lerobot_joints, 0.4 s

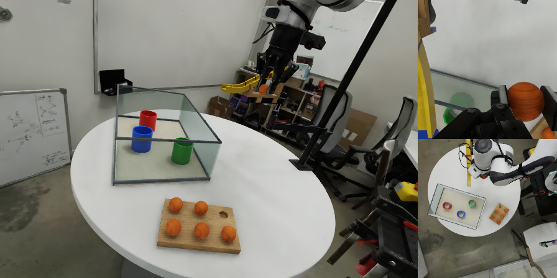R joints 6 12 -22 -124 7 138 -92, 548 -147 301, 3 0 -100, -96 29 -3, 33. Camera 342 450 397, 45 -78 -44, -77 -58 25
{"j1.pos": 5.9, "j2.pos": 12.1, "j3.pos": -21.5, "j4.pos": -124.0, "j5.pos": 6.5, "j6.pos": 137.7, "j7.pos": -92.3, "grip.pos": 38}

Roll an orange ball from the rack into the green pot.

{"j1.pos": -3.5, "j2.pos": 25.6, "j3.pos": -18.6, "j4.pos": -96.2, "j5.pos": 8.8, "j6.pos": 121.2, "j7.pos": -97.6, "grip.pos": 0}
